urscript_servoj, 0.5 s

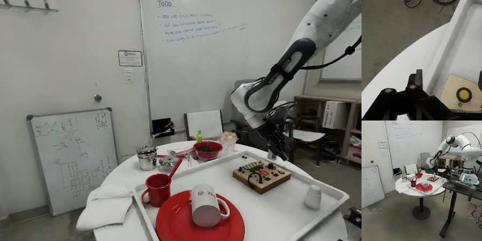R joints -31 55 22 -95 -51 107 1, 500 -212 112, -50 -40 -77, -40 89 -21, 62. Camera 127 485 445, 85 -46 -26, -48 -87 -3
servoj([-0.5339, 0.9592, 0.3833, -1.6605, -0.8924, 1.8653, 0.0201])
rq_move(67)

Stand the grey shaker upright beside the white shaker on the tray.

servoj([-0.6812, 0.9552, 0.4062, -1.5511, -0.7236, 2.0350, 0.1308])
rq_move(68)
